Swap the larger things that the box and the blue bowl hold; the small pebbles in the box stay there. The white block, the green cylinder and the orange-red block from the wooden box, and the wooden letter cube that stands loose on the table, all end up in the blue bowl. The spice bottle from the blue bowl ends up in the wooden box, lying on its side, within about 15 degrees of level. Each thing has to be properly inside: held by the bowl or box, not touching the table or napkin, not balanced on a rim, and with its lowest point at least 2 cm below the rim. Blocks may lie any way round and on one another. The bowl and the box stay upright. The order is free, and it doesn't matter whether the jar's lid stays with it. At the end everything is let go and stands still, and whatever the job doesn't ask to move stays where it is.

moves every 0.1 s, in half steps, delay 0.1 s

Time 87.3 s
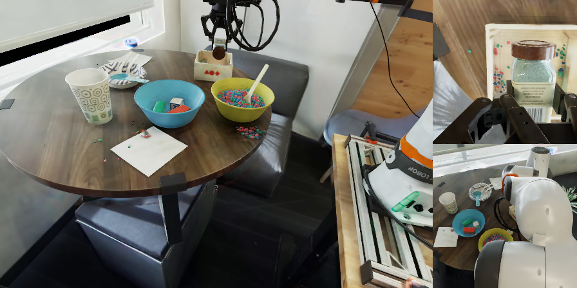C541 R513567456501600499400501502043e594465375

hold
R499508497
R501518498
R502540496
R502556496
R503560495
R504556495
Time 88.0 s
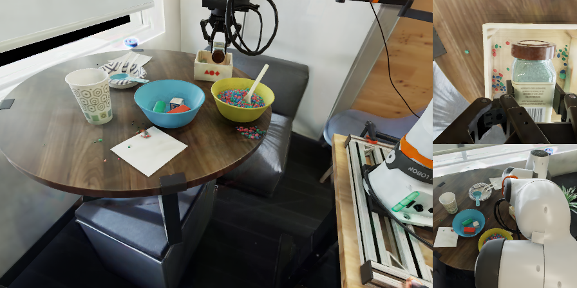C541 R512571456501600499400501502043e593466376

R505546494
R505536494
R505528494
R505522494
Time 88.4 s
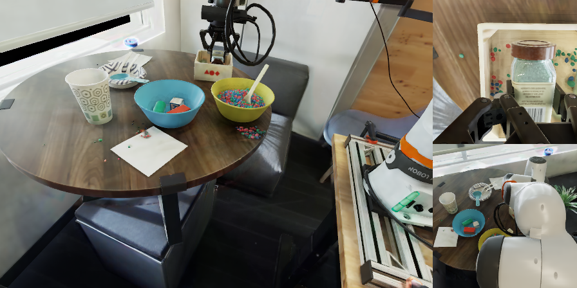C541 R512578456501600499400501502043e590468378

R505520494
R506520492
R506522492
R506518492
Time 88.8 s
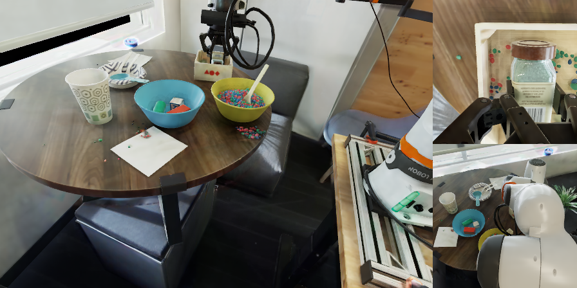C541 R512581456501600499400501502043e590469378

R506512492
R506508492
R506506492
R506506492
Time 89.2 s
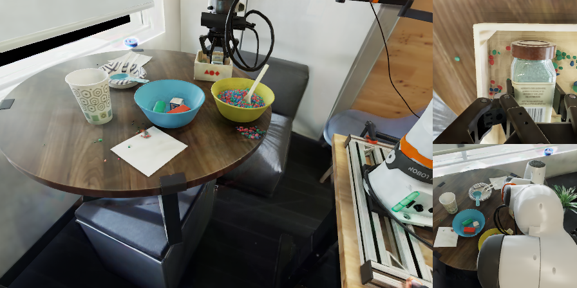C541 R512582456501600499400501502043e589469378

R506508492
R506508492
R506508492500500500514
R506506492499500497508
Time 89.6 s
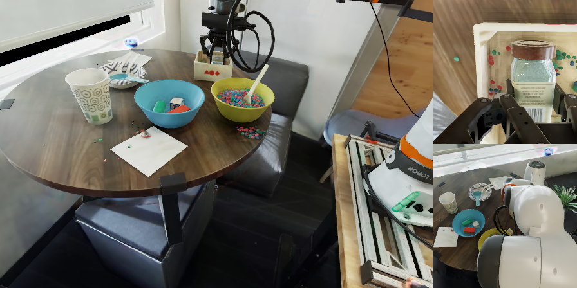C541 R512583456500600500400500502043e590469378

R506506492499500497508
hold
R497492505
R498492508
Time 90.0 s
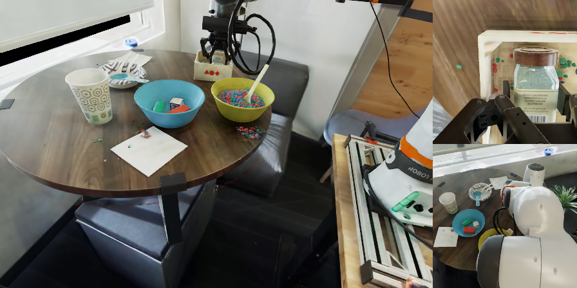C541 R513584454500600499400500502050e590469378

R498492508
R498492508
R498492508
R499494506
R499496506
hold
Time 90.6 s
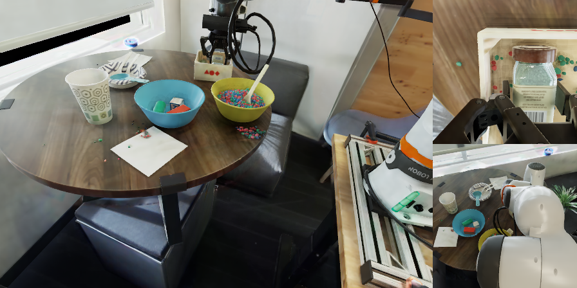C541 R513583455500600499400500502050e590468378

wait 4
R501492498
R501480498
R502450496
R503422493
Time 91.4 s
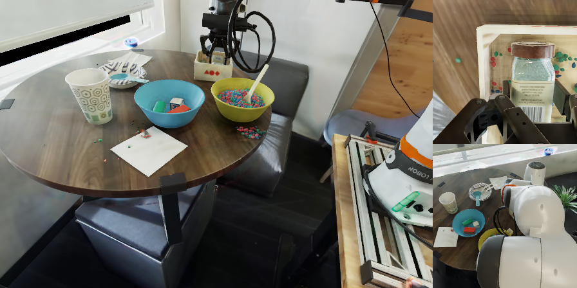C541 R513582456500600500400500502050e591468377

R512400459496498498500
R520390428496496500500
R527412403492490498500
R534440388490486498500
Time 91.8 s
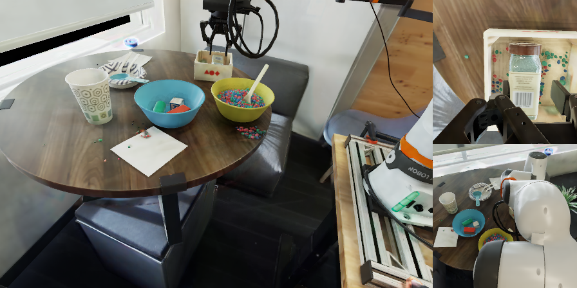C541 R512569453500600499400500500050e594464374

R540466384490484498500
R536488413492486498500
R536504413492486498500
R537514411491484500500
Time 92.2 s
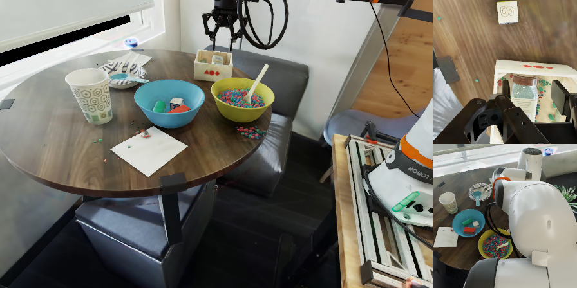C541 R515563439501600495400501494050e601458368

R537518407491484500500
R530514417493486501500
R523518431496490505500
R516524446497494505500
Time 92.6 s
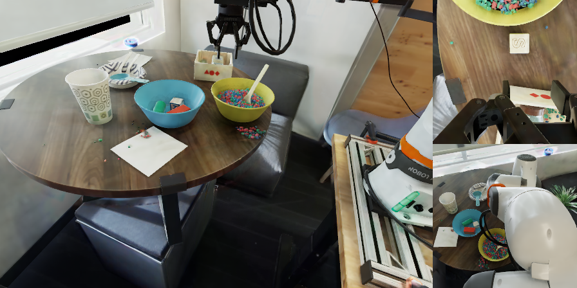C541 R519565429504600491401503489050e604456364

R514528456499494506500
R511528463499496506500
R506524468499496506500
R504520473499496506500
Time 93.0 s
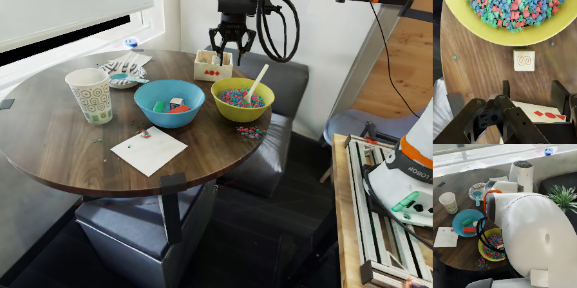C541 R521569424505599491401503487050e606455363

R501518478499498506500
R499518482499498506500
R499518484501498507500
R498518486500498509500
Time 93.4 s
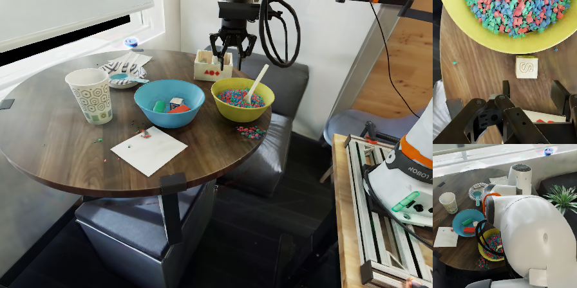C541 R522571422505599490401504486050e606455363

R497516488499498506500
R497510488499498506500
R494506489499498506500
R493506490499498506500
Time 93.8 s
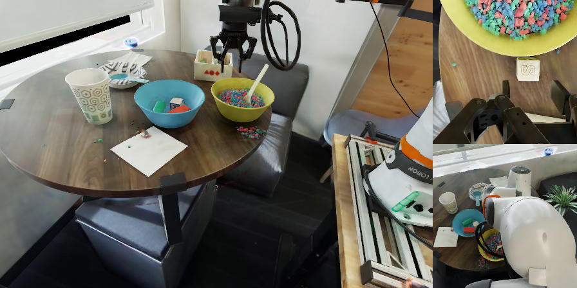C541 R522573422505599491401504486050e606455363

R493506490499498506500
R493506490499498506500
R495504491499498506500
R499502493
R501500494
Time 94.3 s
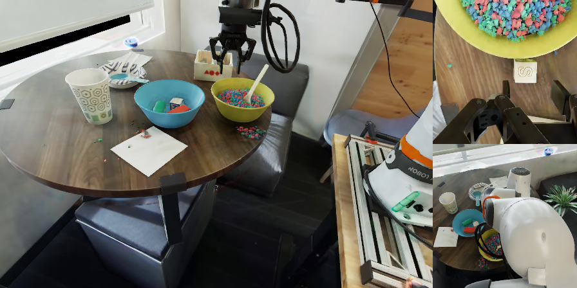C541 R521574421503600491401502485050e606455362

R502496496
R503496499
R502496501
hold
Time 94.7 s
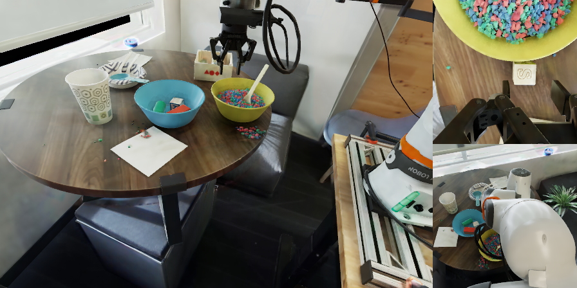C541 R521573420502600491401500485050e606454362

hold
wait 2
R500508500500502500495
R500514500500500500495
R501534498
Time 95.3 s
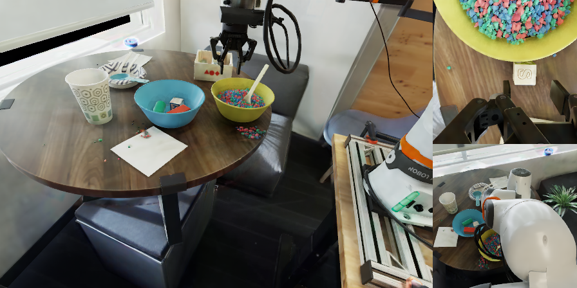C541 R521573420502600491401500485047e606454362

R499550497
R497564497
R495572496498498499500
R495564497
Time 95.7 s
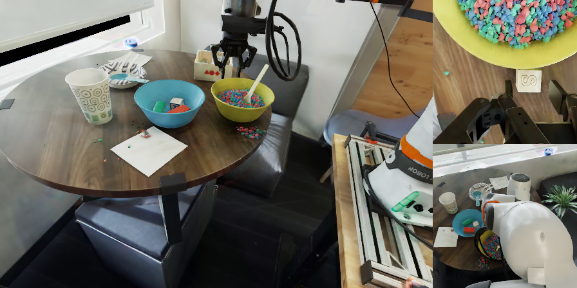C541 R522579419501600491401500485046e605455362

R493550501
R492532503
R491518505
R494512504
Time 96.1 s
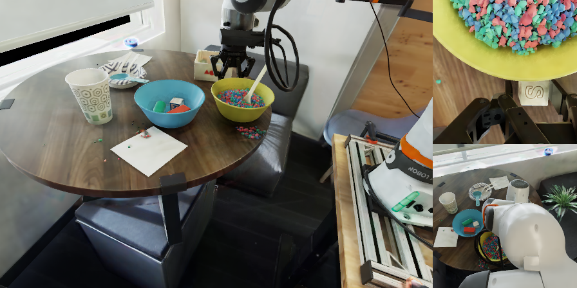C541 R523586419502600490401500484046e602456364

R494510504
R494510504
R494510504
R494510504500500500460
R494510504500500500460
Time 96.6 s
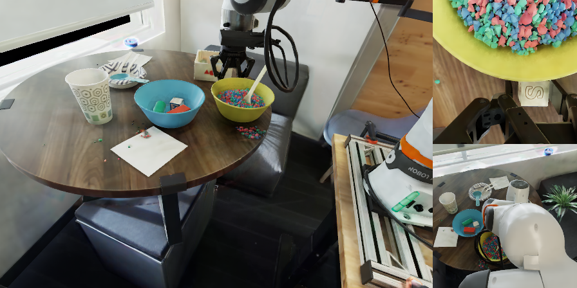C541 R522586419501600490401500484044e602457364

R494508504500500500460
R495504502500500500467
R497502503498500499471
R497502503498500499471
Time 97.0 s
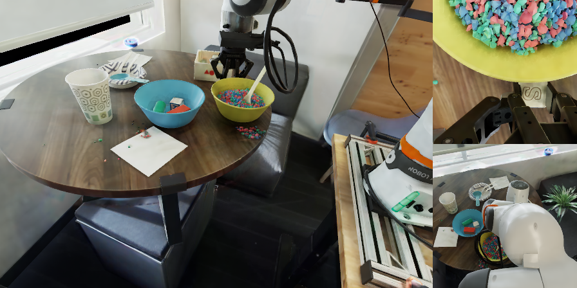C541 R522587419501600490401500484029e602457365

R497502503500500500471
R497502501
hold
hold
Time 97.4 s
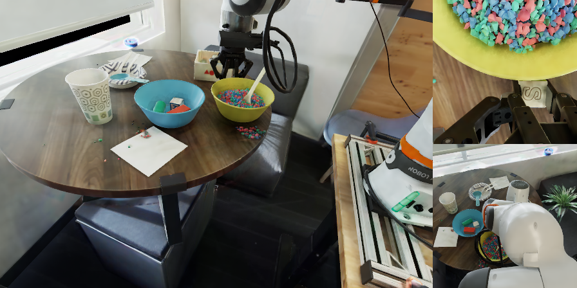C541 R522587419501600490401499484029e601457365

hold
R500494500
R501486503
R499466506
R500448509
R502426510
R508410510
R512414508
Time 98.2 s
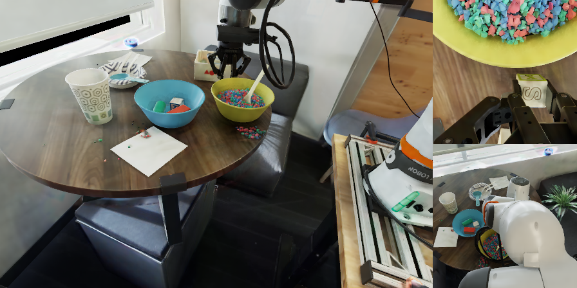C541 R519583421500600490401499484029e602457365

R518424504
R520446500
R521464497
R521474497
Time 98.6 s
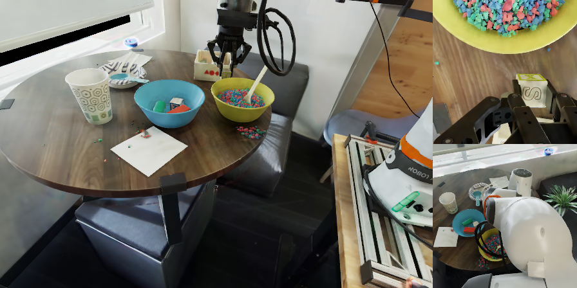C541 R518575422499599490401498485029e604456364

R521478497
R521476497
R521476497
R521478498
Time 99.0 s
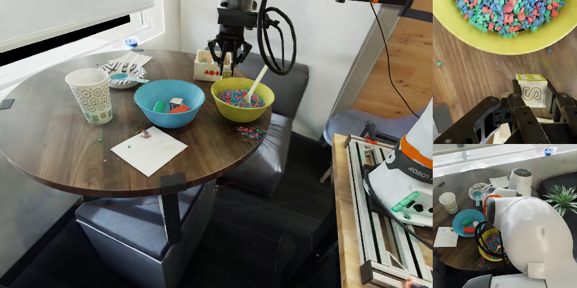C541 R519575422500599490401498484029e604455363

R513482500
R510490498
R506498496
R503504495
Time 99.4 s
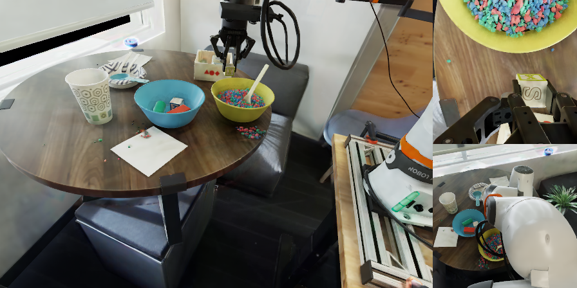C541 R521572422501599490401499484029e606455363

R502508496
R500506496
R499504497
R496502498
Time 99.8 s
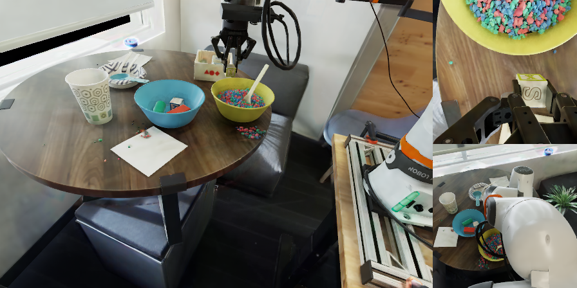C541 R522572422502599490401500484029e606454362

R496500500
R497500503
R497500503
R498500504
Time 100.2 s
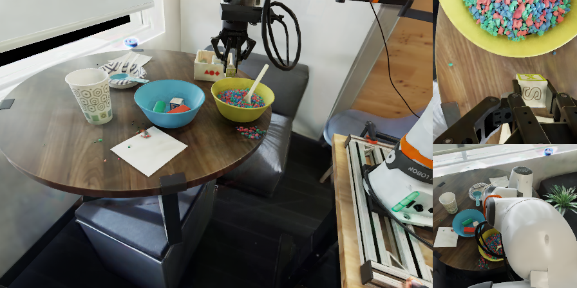C541 R522572421502599490401500484029e606454362

R497500503
R497488503
R496478500
R486452487
R476428471
R463430447
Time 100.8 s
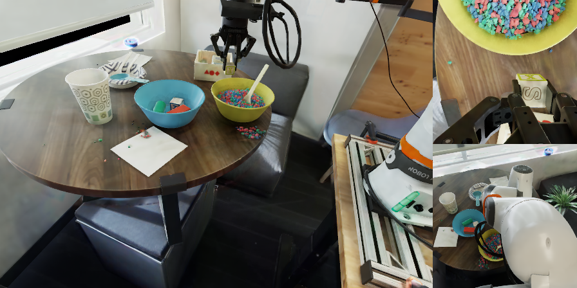C541 R520569421500600491401499485029e608454361

R455442431
R448458421495498496490
R463476441496498494490
R462488445496498494490
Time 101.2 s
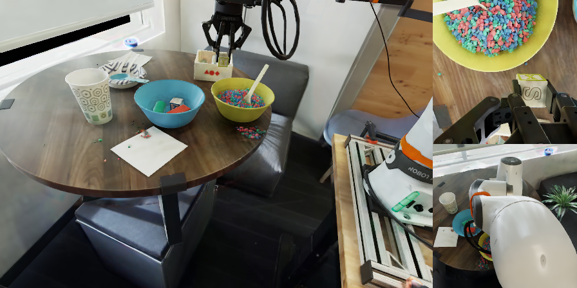C541 R513561412499600492401498484029e610452358

R458494443496500494490
R450496433496500494490
R457498445496500494490
R454502443496500494490
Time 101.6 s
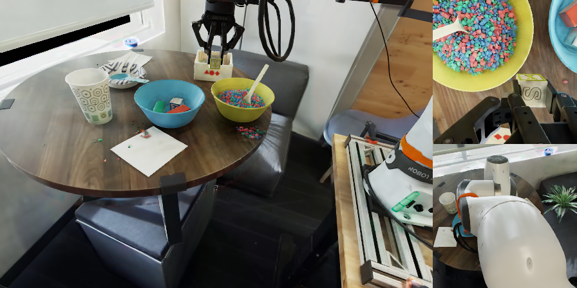C541 R508559402499600492401498484029e609452356

R450506442496500494490
R443508434496500494490
R451508449496498494490
R448514445496498494490
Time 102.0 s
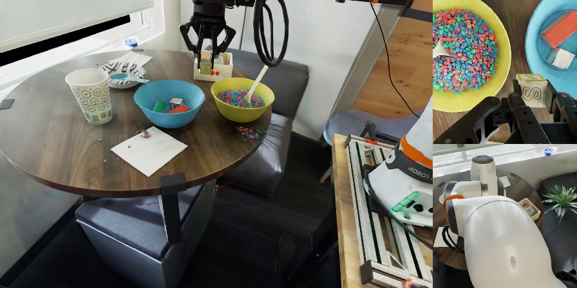C541 R501559393499600492401498485029e607453355

R446520444496500494490
R439524437496500494490
R448522450
R448536451
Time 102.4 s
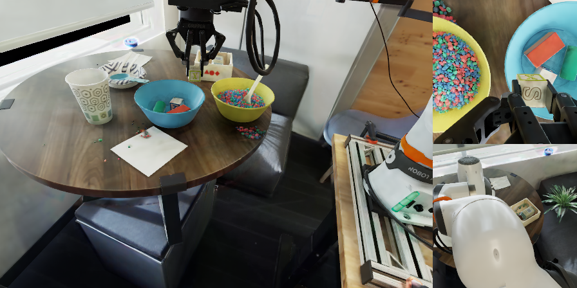C541 R495561384500600491401499484029e603454354

R451544458
R450550459
R453544469
R462546482
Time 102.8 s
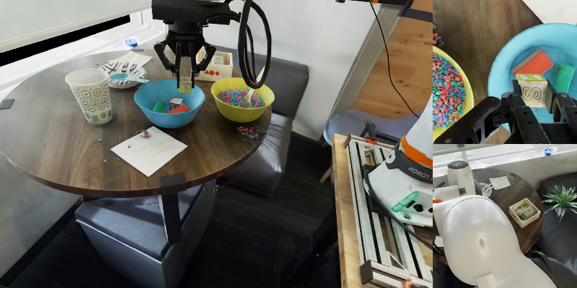C541 R491566376502600491401500484029e598456354

R471544496
R478542501
R481538502
R484532501
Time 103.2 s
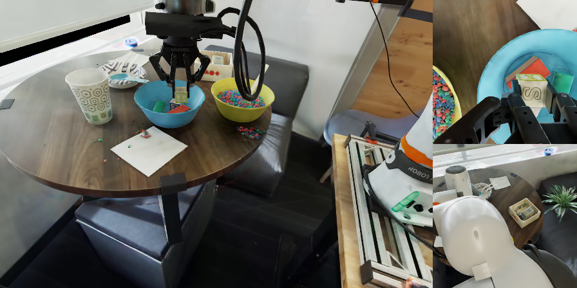C541 R489571375502600491401501484029e595458355

R486528502
R488528503
R489528504
R491528505
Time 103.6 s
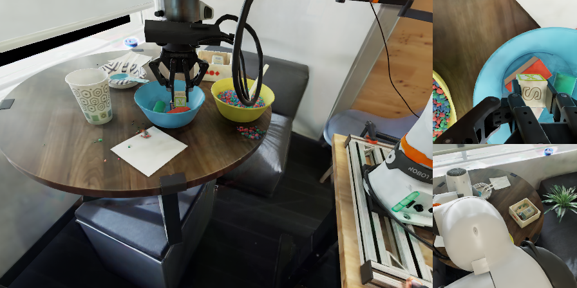C541 R488574375502600491401501484029e593459355

R492524503
R492520503
R494516504
R494514504
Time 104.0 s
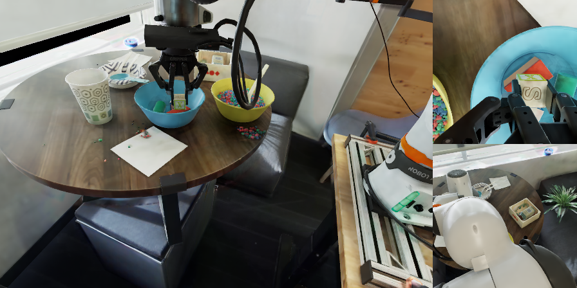C541 R488576375502600491401501484029e592460356

R494514504
R494514504
R495514502497500501514
R495510502499498502509
R496504500499498502509
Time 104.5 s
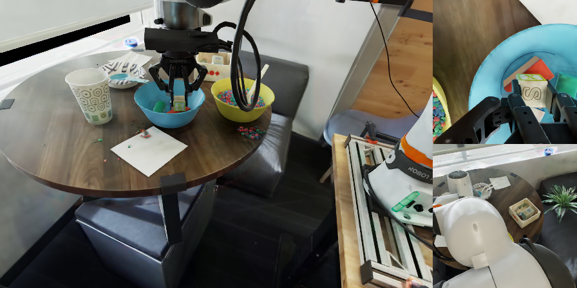C541 R487578375502600491401501485033e591460356

hold
R499496497
R498496499
hold
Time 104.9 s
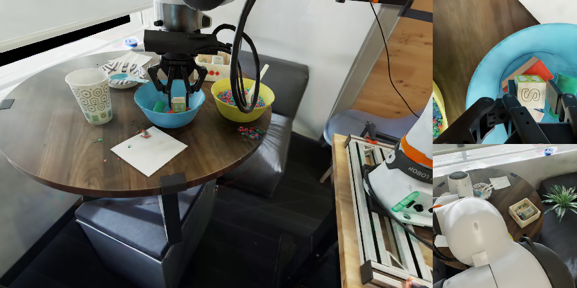C541 R487578375502600490401500485038e591460356

hold
hold
hold
hold
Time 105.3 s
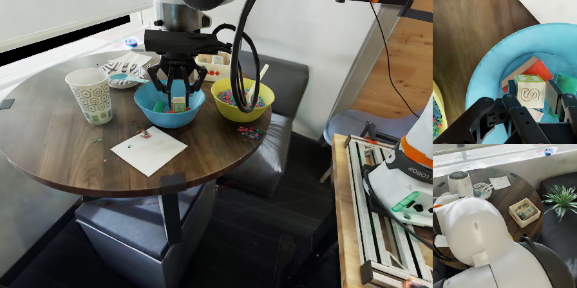C541 R487578375501600490401500484038e591460356

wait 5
R502488501
R502476501
R504446502
R506420501
R509398500
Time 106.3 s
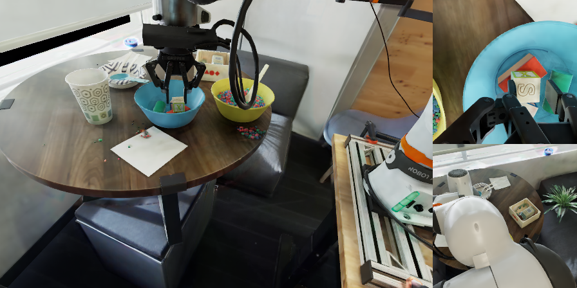C541 R486575376500600491401498484038e592460356

R512384499
R512404497
R512428497498502495500
R513464495498502495500
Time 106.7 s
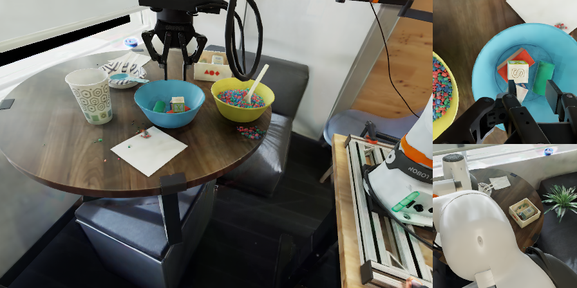C541 R485559376499600491401498483038e597457355

R511488496496502494500
R511500496496502494500
R509502495498502495500
R508502497498502495500
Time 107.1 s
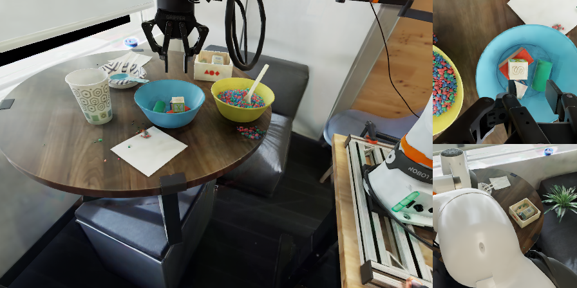C541 R486556376500600491401498483038e599456354

R506502496498502495500
R504502495
R501500498
hold
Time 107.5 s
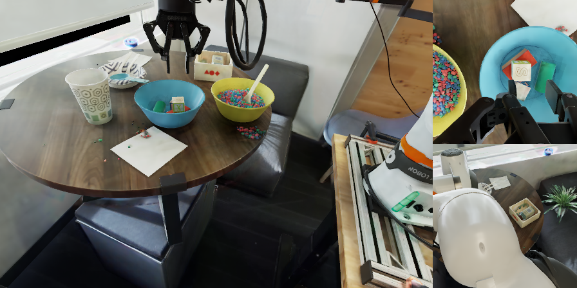C541 R487556376501600491401500483038e599456354

hold
R496502498
R496502498
hold
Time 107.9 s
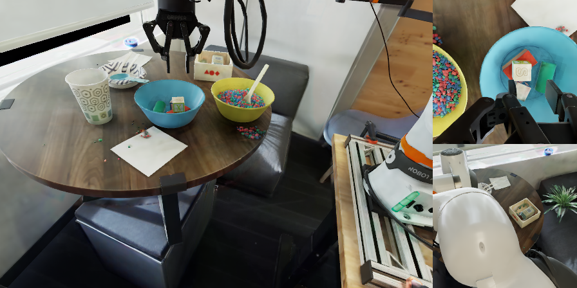C541 R487556376502600490401500483038e598456354

hold
hold
hold
hold
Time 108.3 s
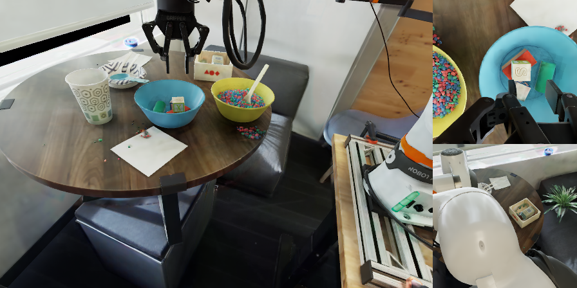C541 R487556376502600490401500484038e598456354

hold
hold
hold
hold
